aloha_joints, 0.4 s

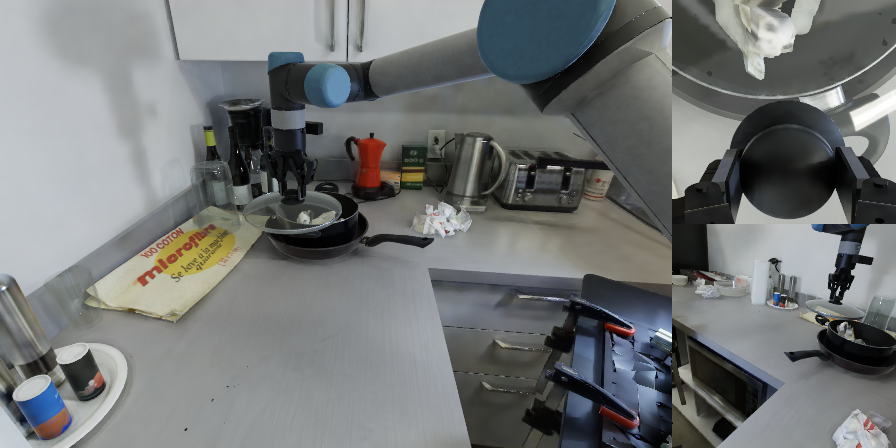R joints -190 -41 54 -103 -90 70, 817 0 211, 1 0 -100, -98 -19 -1, 43. Camera 276 533 504, 54 -71 -45, -79 -61 1
[-3.308, -0.716, 0.936, -1.800, -1.569, 1.215, 0.50]

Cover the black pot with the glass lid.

[-3.450, -0.555, 0.669, -1.687, -1.570, 1.073, 0.03]
